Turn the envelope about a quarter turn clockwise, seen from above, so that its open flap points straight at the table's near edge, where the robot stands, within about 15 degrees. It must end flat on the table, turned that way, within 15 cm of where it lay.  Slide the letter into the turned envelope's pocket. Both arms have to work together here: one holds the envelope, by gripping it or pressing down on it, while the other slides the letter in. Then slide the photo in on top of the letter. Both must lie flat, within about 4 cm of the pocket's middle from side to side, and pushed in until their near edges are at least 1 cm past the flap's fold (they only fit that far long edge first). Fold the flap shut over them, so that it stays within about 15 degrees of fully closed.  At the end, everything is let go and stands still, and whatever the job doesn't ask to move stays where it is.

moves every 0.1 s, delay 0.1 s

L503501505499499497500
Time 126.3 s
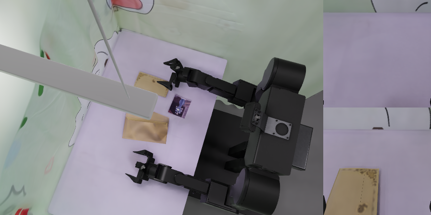C574 R498810383410533529530500595099e616812357 L464815275412538528530500595099e575811228

L505500510499499495500
L511498523499498492500
L517496535499498489500
L511490531502499494500
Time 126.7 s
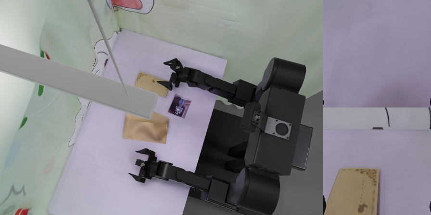C574 R498810383410533529530500595099e616812357 L470820279419554522526501596099e576812233

L508488528501499494500
L512494527498497489500e488502521
L510492530500498492500e486501517
L512490537500500493500
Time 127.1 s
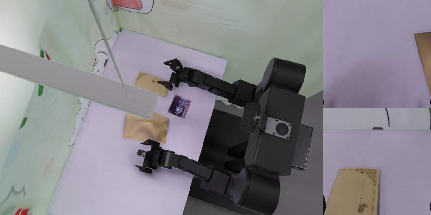C574 R498810383410533529530500595099e616812357 L475820289427566518523498597099e574813243

L514495531498497489500
L512494532501499491500e485499520
L511495534501499491500e479498516
L512500528496499489500
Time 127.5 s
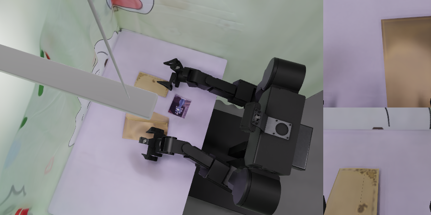C574 R498810383410533529530500595099e616812357 L482819300438577515518496598099e571813252

L510502526497499490500
L510501529500499492500
L508500522499499493500e483497511
L506501519499499493500e479497504
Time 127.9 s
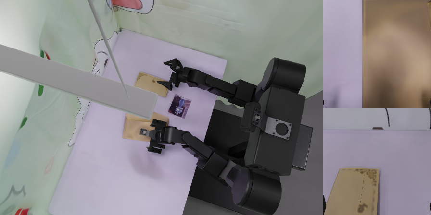C574 R498810383410533529530500595099e616812357 L488821308450586510513496599099e567812258

L501498516498501497500
L501501509498500497500
L502502507498500497500
L501500509499500498500e488498502
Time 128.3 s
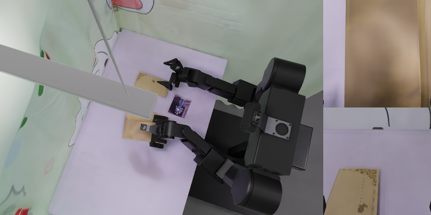C574 R498810383410533529530500595099e616812357 L489821311455589508513498599099e563811260

L501498511499500498500e486497502
L500498510498501499500
L500500508499500498500
L500500506
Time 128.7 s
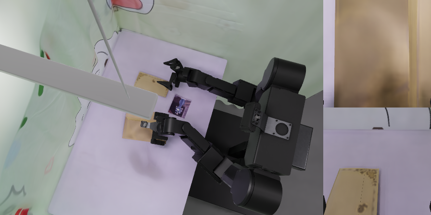C574 R498810383410533529530500595099e616812357 L491821315458590507514498599099e562811262

L500499506
L497500500
L497501498
L497501498
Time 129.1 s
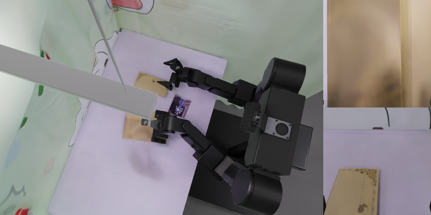C574 R498810383410533529530500595099e616812357 L491821316458591508514498599099e562811264

L497500499
L497499500
L498499500
hold
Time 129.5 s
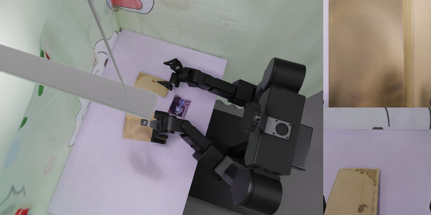C574 R498810383410533529530500595099e616812357 L491821315458591507513498599099e562811264

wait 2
L495505501
L490511502
L492514501
L497514500e491500492
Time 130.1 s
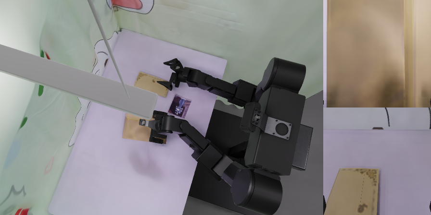C574 R498810383410533529530500595099e616812357 L488824316458590507513499599099e560810263

L501513500e491500489
L500511499
L500509499
L502509500
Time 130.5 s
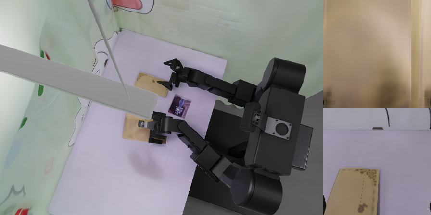C574 R498810383410533529530500595099e616812357 L488827316458591507512497599099e558811261

L502508496e492500487
L502507493e490500484
L499504491497501501500
L500503493
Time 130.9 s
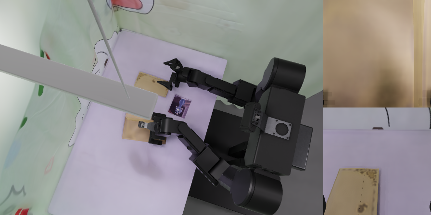C574 R498810383410533529530500595099e616812357 L487829314458590507511498599099e557811258

L501503494
L501504493e493500486
L501506494e493500485
L502510494
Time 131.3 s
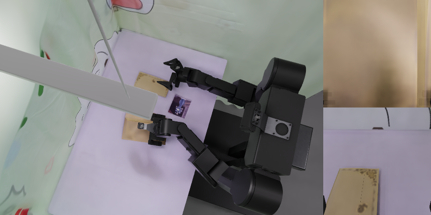C574 R498810383410533529530500595099e616812357 L486829313458590507511498599099e555810257

L503510498
L504510498
L505511498
L505510498499501498487e496500491
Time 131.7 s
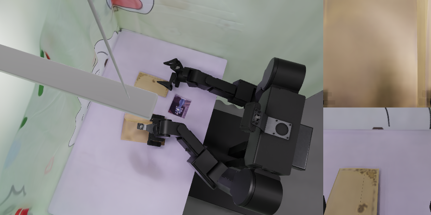C574 R498810383410533529530500595099e616812357 L486829313456590508511497599099e554810255

L506511497499501498487e496500491
L506510498498503498493
L508510499498502497500
L508510499498502497500
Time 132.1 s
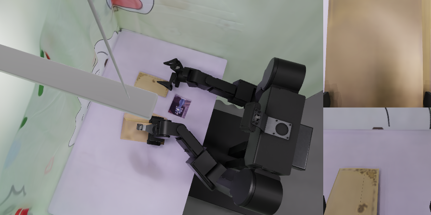C574 R498810383410533529530500595099e616812357 L485829313455589508511497599086e553810254

L507510499498501497500
L507510499499501497500
L507510499499501497500
L507510499499501497500
L507510499499501497500
L507510499499501497500
L507510499499501497500
L507510499499501497500
L507509499499501497500
L507510499499501497500
L507509499499501497500
L507510499499501497500
L507509499499501497500
L507509499499501497500
L507508499499501497500
L506506499499501497500
L505503499
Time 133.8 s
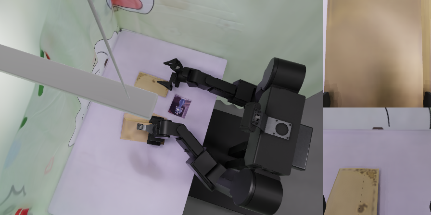C574 R498810383410533529530500595099e616812357 L485829313456589508512497599086e552810254

L504500499
L502496499499501499508
L499492499499501500508
L496490499500501501511e488497494
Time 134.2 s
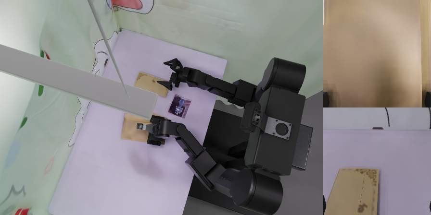C574 R498810383410533529530500595099e616812357 L487829313460591507513498599093e551810254

L493488498500501502508e487496494
L493490497500501502505
L494490500501500503500
L495490502502500503500
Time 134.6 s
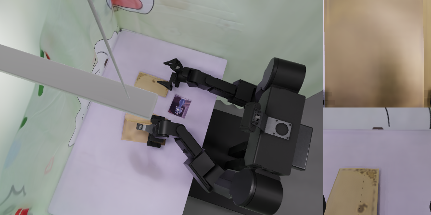C574 R498810383410533529530500595099e616812357 L487829312461592506513499599099e549809252

L495490502502500503500
L496490502
L496491502
L496492502
L497493501
L498496501
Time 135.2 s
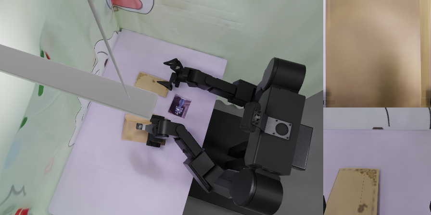C574 R498810383410533529530500595099e616812357 L486828312459591507513499599099e549809252

hold
hold
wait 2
L501503500
L502506500
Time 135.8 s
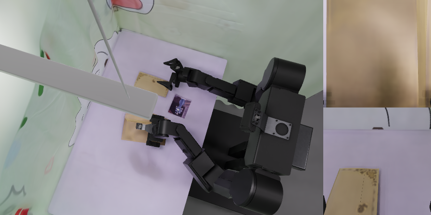C574 R498810383410533529530500595099e616812357 L485827312458591507513498599099e549809252

L503508498
L503510496
L502510494
L503509493
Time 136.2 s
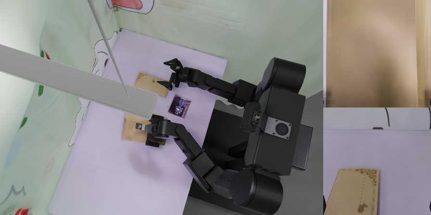C574 R498810383410533529530500595099e616812357 L484827312457590508513498599099e549809252

L503509493
L504509493
L505509494
L505509496
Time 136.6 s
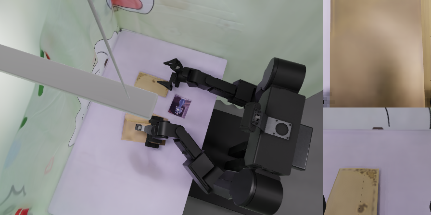C574 R498810383410533529530500595099e616812357 L484828311457590508514498599099e548809250

L505511497e501500496
L504513498e500500496
L503512497
L504510499
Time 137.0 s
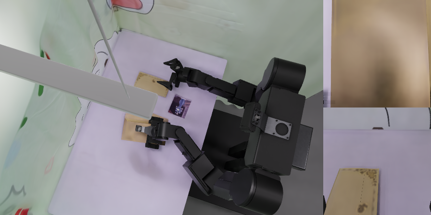C574 R498810383410533529530500595099e616812357 L484829310456589508513497599099e548809249

L505510500
L505509499499499497487
L505509499499499497487
L505509500499500498492
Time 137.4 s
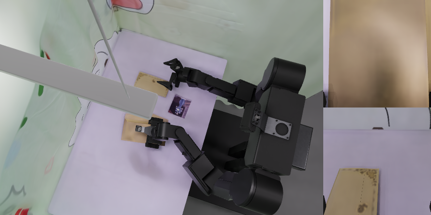C574 R498810383410533529530500595099e616812357 L484829311456589509513497599088e548809249

L505509499
L505510499499500497500
L505510499499500497500
L505509498499500497500
L504509498
L504509498
L504509498
L505509498
L505509498
L505509499
L504509499
L504509498
L504509498
L504509498
L504509498
L504509498
L505509498
L504505499
L504502499
L503498499
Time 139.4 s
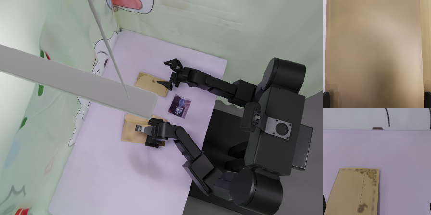C574 R498810383410533529530500595099e616812357 L484829311457590508513497599087e548809249

L501495499
L501495499500499500514
L499495498500500501514
L499496498500500501509
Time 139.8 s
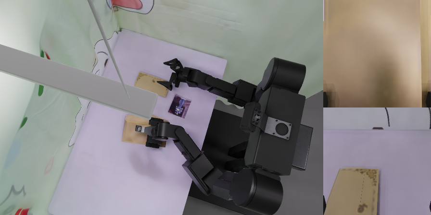C574 R498810383410533529530500595099e616812357 L485829310459591507513498599098e548809249

L499496498
L498496498
L498496498
L498496498
L498496498
L499496498
L499497498
L499497499
